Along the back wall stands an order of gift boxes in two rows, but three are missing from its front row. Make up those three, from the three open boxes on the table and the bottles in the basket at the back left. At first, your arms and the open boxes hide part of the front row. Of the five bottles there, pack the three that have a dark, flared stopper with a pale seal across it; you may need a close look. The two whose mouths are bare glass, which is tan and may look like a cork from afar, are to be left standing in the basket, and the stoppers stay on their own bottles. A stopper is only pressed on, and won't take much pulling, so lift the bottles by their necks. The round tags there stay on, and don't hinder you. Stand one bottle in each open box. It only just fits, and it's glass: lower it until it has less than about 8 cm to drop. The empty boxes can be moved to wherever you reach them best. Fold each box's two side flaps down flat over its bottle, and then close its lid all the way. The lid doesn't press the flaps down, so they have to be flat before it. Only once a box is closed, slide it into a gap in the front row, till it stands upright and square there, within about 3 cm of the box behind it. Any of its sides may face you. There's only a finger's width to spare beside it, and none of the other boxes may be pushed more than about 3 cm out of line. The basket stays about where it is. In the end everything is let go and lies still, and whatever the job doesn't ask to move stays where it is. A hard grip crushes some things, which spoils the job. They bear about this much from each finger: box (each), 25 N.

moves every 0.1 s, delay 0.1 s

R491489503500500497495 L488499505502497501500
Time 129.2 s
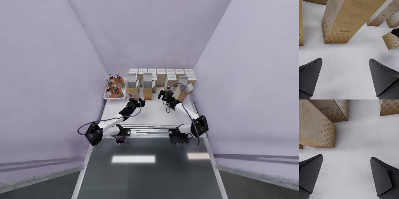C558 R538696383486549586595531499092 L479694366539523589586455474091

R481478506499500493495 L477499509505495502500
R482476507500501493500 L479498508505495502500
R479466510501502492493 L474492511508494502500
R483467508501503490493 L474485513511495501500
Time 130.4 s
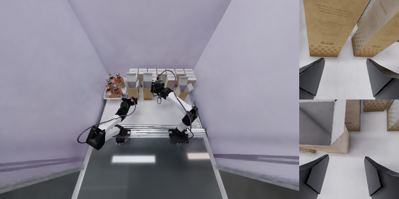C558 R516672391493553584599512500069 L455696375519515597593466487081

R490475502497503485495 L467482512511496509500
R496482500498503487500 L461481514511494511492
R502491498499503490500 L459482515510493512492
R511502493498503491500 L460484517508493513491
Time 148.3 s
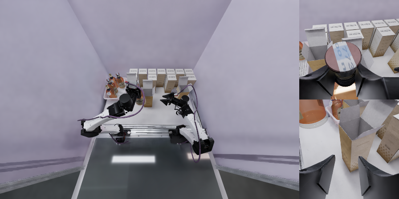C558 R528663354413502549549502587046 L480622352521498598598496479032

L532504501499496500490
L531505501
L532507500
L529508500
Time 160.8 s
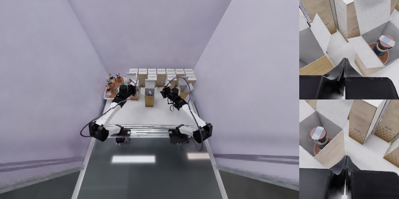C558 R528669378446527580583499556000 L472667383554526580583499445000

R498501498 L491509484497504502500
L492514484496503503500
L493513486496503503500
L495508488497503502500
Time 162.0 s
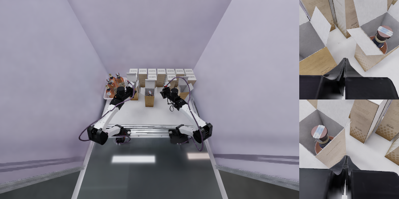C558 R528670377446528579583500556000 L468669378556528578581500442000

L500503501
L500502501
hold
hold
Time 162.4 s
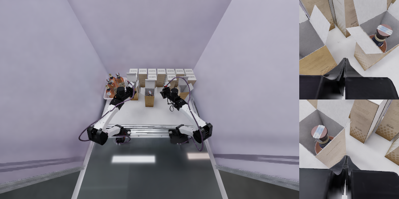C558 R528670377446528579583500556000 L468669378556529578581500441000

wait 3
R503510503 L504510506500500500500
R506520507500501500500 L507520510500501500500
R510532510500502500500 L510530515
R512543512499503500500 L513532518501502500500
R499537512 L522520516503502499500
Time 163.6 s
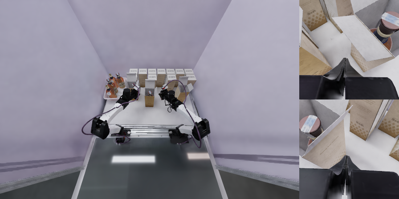C558 R524681380447530579583500556000 L477685382559534573578499438000

R471457506502504501500 L534441507505496497500
R470478504499504499500 L535459505502496497500
R471503503495504497500 L534481502499496498500
R475523503493505496500 L529501502497495499500
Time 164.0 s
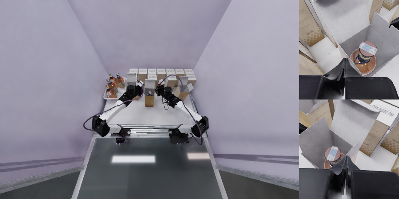C558 R512665381445521580582499557000 L489670383561527575577502436000

R478529503494505496500 L527508502497495499500
R489529503496504498500 L518508503499495498500
R496527504498504499500 L510507504501495497500
R502527505500504500500 L504513504501496497500
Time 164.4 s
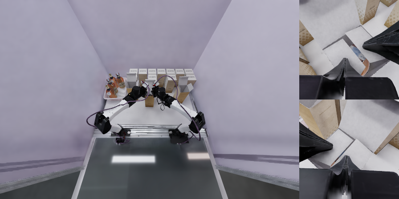C558 R505671381446528580583499556000 L496675382559531574578502437000

R502533504500503500500 L503520503500497497500
R502529503 L503520501499497499500
R501522502 L502520499496497500500
R502522501497502498500 L501520498494497502500
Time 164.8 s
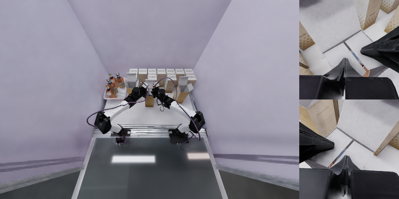C558 R505674382447524581584499555000 L497675384560524577579502438000

R503523500496502497500 L500521498494498502500
R508506500496502497500 L495504498494498503500
R514489500496502497500 L490487498494498503500
R528487499496502497500 L476485498494498503500
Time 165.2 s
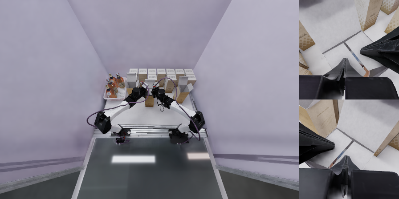C558 R505674382447524581584500555000 L497675384559524577579502438000

R539486498497501497500 L466483497495499502500
R545487504499496499500 L459482498
R543488509500490500500 L461480496
R527496517500481500500 L478482494502502498500
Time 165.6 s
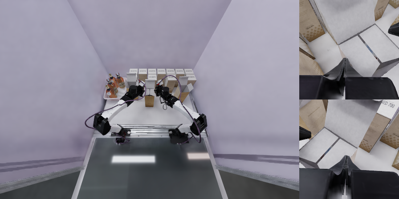C558 R515669384450525583585500552000 L487674385555531577581500442000

R512504523500474499500 L492485493502504499500
R499503526501468500500 L501489493502504499500
R493499528503467501500 L502491495502504500500
R492494516504473502500 L501489496503503499500
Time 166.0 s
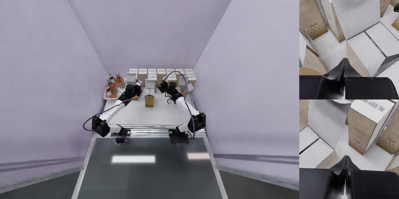C558 R523671394437527573576502565000 L483672384556532577581499441000

R492489511505475503500 L501488497504502499500
R493486509506477503500 L500488498504501499500
R496485513506478504500 L499489499503501499500
R500491513504482503500 L499491500
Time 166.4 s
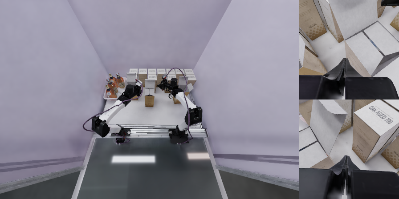C558 R522670400423524559562503579000 L483671383557531576580499440000

R501496508503484502500 L500494501
R499495504503486501500 L500496502
R500494503503488501500 L500496501
R502496504501489501500 L500496501
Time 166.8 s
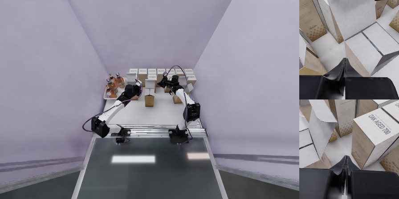C558 R522669405416520551552502585000 L483671383558530576579500439000

R503500504500490501500 L500496501
R504502505499490501500 L500496501
R504503502499492500500 L500496501
R503502499498494500500 L500496501
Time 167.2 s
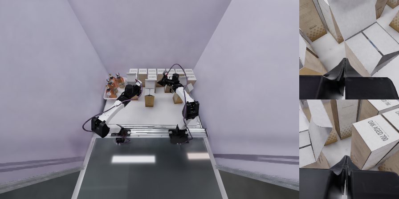C558 R522668408413518545546501589000 L483670383558530576579500439000

R503501496498496500500 L500497501
R503500496499496500500
R503501496499497500500
R503501497499497500500
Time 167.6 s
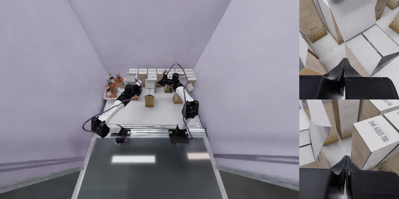C558 R522668408411518543544501590000 L483669383558529576579500439000

R503501498
R503501499
R502501499
R500502499
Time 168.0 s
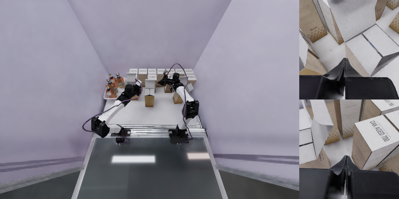C558 R523668407411518541542501591000 L483669383558529576579500439000

R500502500
hold
hold
hold
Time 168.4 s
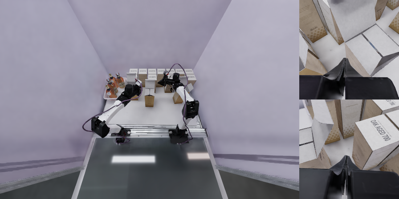C558 R523668407410518540541502591000 L483669383558529576579500439000

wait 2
R489499500 L497511497503505503514
R479499500 L495521493505510507509
R469498501 L492533488508515510517
R462496502 L492541483510519512507
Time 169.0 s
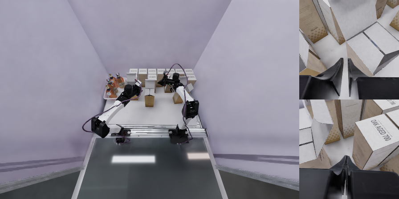C558 R521669407410519540541502591000 L482672383560529575577503437010

R461489499 L494541482514522513518
R465483497 L497538482517523513512
R478474486502503501500 L500535484519522512521
R488469477501503501500 L502534485520522512513
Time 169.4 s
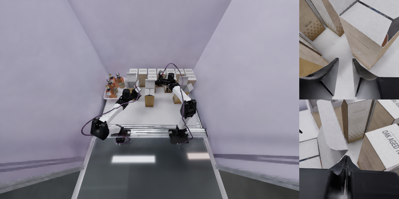C558 R510668406410520538539502592000 L478686379568532566565517426029

R495472476500503501500 L503523489517517509509
R498471466501503501500 L505524492518517509512
R498473458502502501500 L507529494518518509511
R497486452 L508542496517521510518
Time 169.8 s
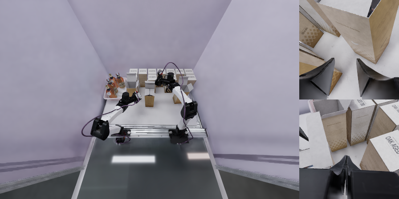C558 R508662401410519539540501592000 L477693376575528559550534420047

R497496450 L509551498515522511511
R498508455 L512550500515524511516
R498514460500503501500 L515545501516526510509
R497519468501505501500 L516542502516527509513
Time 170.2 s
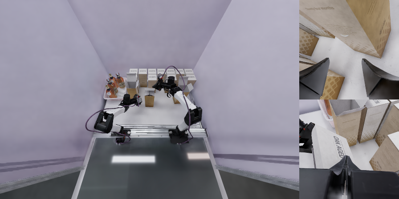C558 R508663386410521538539503592000 L479707378583530548531548418066

R496520473502506501500 L516542502515528508508
R493515481503512499500 L516535504514526506511
R491509487502518497500 L516527505515525504506
R492506493503519498500 L513515500511519502505
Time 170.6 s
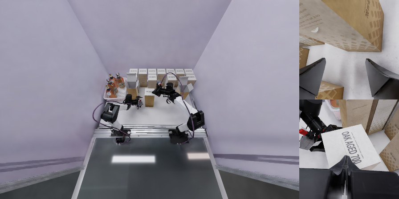C558 R506673377412525540542504590000 L483721380589533532508558419079

R496508498503517499500 L509508495507513501500
R503515502502514500500 L505503492503508500500
R504520503500510500500 L503504491500506500500
R505520502499508499500 L503505491498504499500
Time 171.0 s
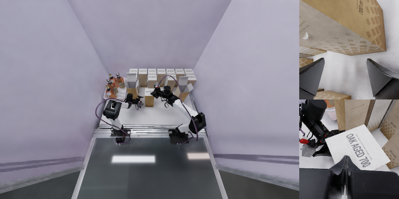C558 R503673375417524550551500586000 L485722382591532525498565424081

R505520501497507498500 L502506491497504499500
R505520500496506498500 L501506492497503500500
R505520499495505497500 L501507493497502500500
R509512495495507497500 L500507495497501500500
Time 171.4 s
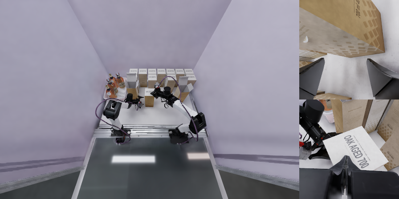C558 R503673376417521552553499585000 L485722381593531522496566425081

R513505492495509497500 L500506497
R516500491495510497500 L499505498
R514498490495509497500 L499503498
R511494491497507498500 L499502499
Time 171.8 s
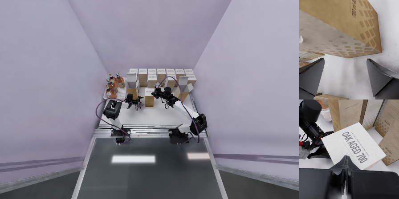C558 R506673375421524556558499582000 L485723380593531521496565424081

R508491492498506500500 L499501499
R507489493499505500500 L499502499
R507486493500504501500 L499502499
R506483493500504501500 L499501499
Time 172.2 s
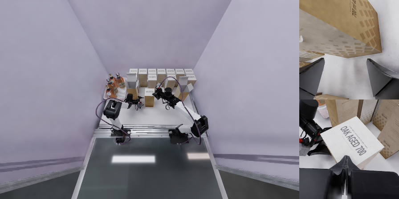C558 R508673373424527559561500579000 L485723380593531521496565424081

R505481493501504502500 L500501499
R504479494502504502500 L500501499
R502479495502503503500
R501479497503502503500
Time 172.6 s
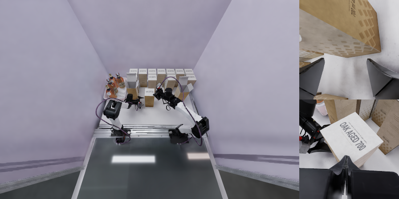C558 R510673372426530561564501577000 L485724380593531521496564424081

R500479498503501504500
R499479498504501504500
R499479498504501504500
R499479498504501504500
R499480499504501504500
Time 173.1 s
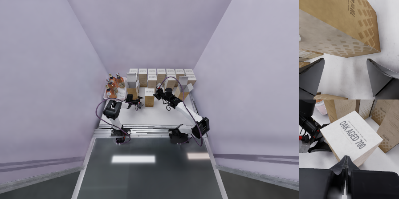C558 R510673371427531561564501576000 L485724380593531521496564424081

R498483499504500503500
R499491500502500502500
R499497501
R499500502
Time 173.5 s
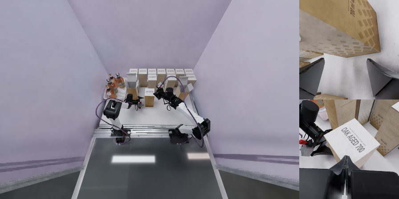C558 R510668371426527562565501576000 L485724380593531521496564424081

R499500502
R499500502
R499500502
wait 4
R499502501
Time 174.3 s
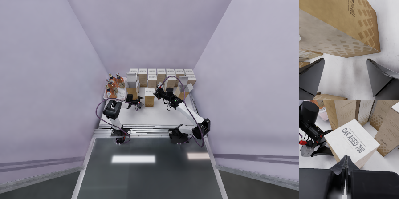C558 R510668371426526562565501576000 L485724380593531521496564423081

R500502501
R500502501
R500502500
hold
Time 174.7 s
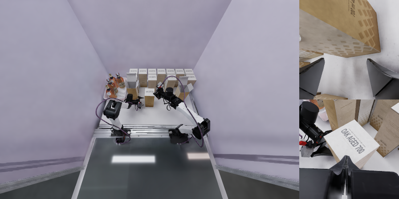C558 R510668371426526562565501576000 L485724380593531521496564423081

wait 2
R508503491500501499514
R515506482500502499508
R524511473499505498513
R531517466498508498500
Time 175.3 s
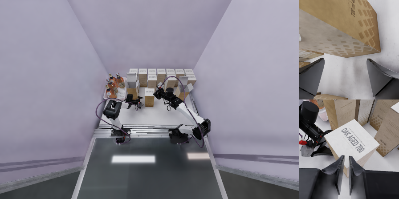C558 R511668370427525563565500576010 L485724380593531521496564423081

R533527469498513498513
R532538475497517498509
R531549484496522498514 L509494500501501498500
R530551492497525499509 L518488501503502496500
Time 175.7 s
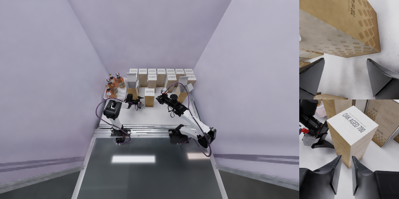C558 R519672360433524570572499569022 L485724380593531521496564423081

R529547499499527500512 L523486500503501495500
R529544504501528501507 L525488499503500496500
R528541507502528502511 L528493498501498498500
R528540508503528502507 L534495497
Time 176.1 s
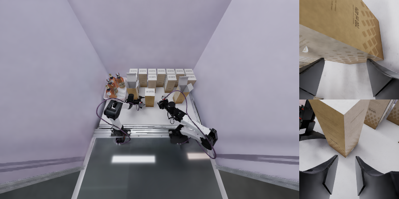C558 R525687357449527582585499553035 L490721379594528522498565424081

R527540508503526502510 L544495496
R525540508503525502506 L550495497
R524542507502524502509 L552494499501502498500
R523542506501523502505 L554492501502502497500
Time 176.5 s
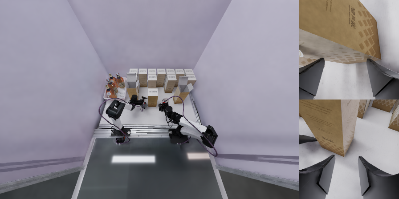C558 R531699358467526591594497534046 L499722378593529524499565424081

R523542505501521502508 L555489502502502497500
R523540505501520502505 L555488502503502497500
R522541503500518502508 L557485501503503497500
R521541502500517502505 L557485501504503496500
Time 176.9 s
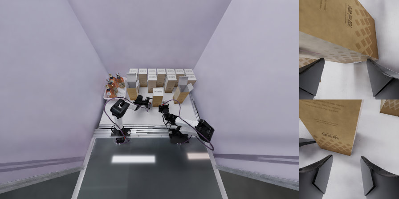C558 R535713359484528595598496518055 L513723378593530523498564423081

R519537501500515503506 L554484499504504496500
R518534500500514503500 L551484497504505496500
R514519499501511503500 L538483497504505496500
R511508499502508503500 L526484498503504496500
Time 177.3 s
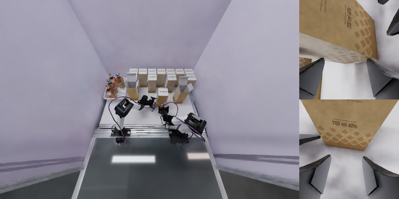C558 R539726360495531595600496506061 L526722377593529521497565424082

R510501498503505502500 L517486498503503497500
R510502497502504500500 L514487499503503497500
R511505495500503498500 L506490501502501498500
R512508494499503497500 L499493503502500499500
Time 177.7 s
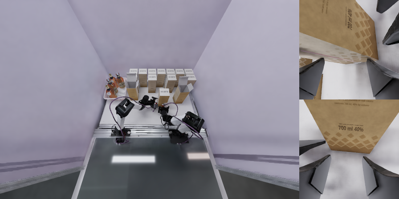C558 R539725361497527596600501503061 L528722377594529521497565424082

R510508494498502497500 L493496504501498500500
R507505496499501498500 L488498505501497501500
R503502498 L485500506500497502500
R501501499 L483502505500496502500
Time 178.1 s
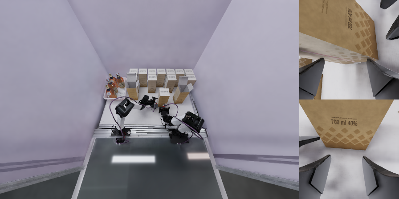C558 R542727360500528596600499500061 L527722377593529521497565424082

L485500505500497502500
L483499506501496502500
L484497507501496502500
L483497507501496502500
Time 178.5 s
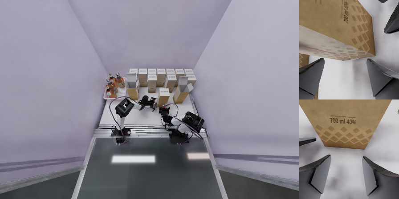C558 R542727360500528596600499500061 L525724377593531521497564423082

L482496508501496502500
L483494507502496501500
L485493506503496501500
L488491505503497501500
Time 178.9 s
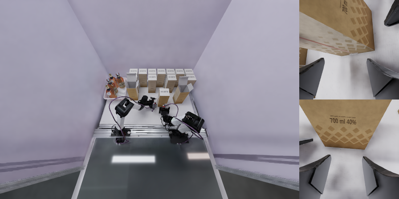C558 R542727360500528596600499500061 L523726378592533522497562422082

L491489506504497500500
L492488507504497500500
L492489507504497500500
L491489507504497500500
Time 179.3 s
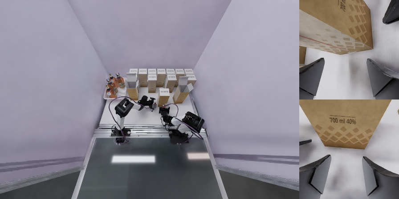C558 R542727360500529596600498500061 L522727377592533523497562422082

L492490506503498500500
L494494504
L497500502
L499504499
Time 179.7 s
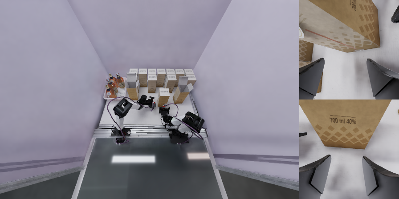C558 R542727360500529596600498500061 L520723379591531526500564424082

L500505498
L500504498
L500503499
L501502499
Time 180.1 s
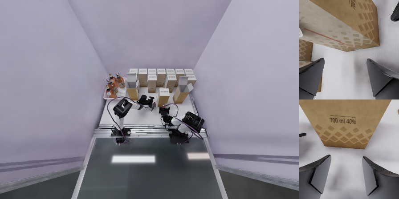C558 R542727360500529596600498500061 L520723379591532526499564423082

L501502499
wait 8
R493498512504499501500 L491494500497494499500
R486496524508498502500 L482487500494488498500
R480489533509495504500 L470478500490481496493
R478478537510491507500 L465462502489476494493
